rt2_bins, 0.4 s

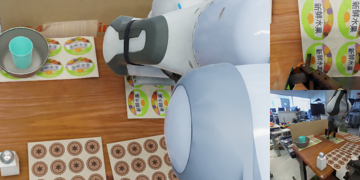R 610 -33 3, 1 -1 -100, 1 100 -1, 85. Camera 159 196 861, 43 -20 -88, -8 -98 19

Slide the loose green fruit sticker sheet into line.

0 126 128 129 128 127 130 8
